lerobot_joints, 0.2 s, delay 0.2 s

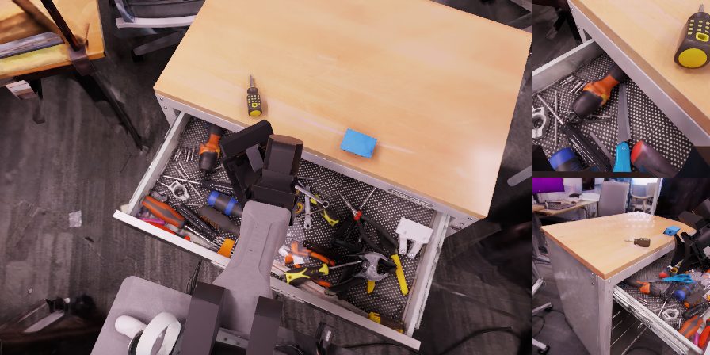R joints 14 106 63 -10 -30 -31, 397 163 -49, 39 61 -69, 83 -56 -3, 47. Camera 148 1 763, 31 16 -94, 45 -89 0
{"j1.pos": 13.8, "j2.pos": 105.8, "j3.pos": 63.4, "j4.pos": -10.5, "j5.pos": -29.5, "j6.pos": -31.1, "grip.pos": 64}

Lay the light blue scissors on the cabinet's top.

{"j1.pos": 17.3, "j2.pos": 115.3, "j3.pos": 69.1, "j4.pos": -5.0, "j5.pos": -27.1, "j6.pos": -28.2, "grip.pos": 46}
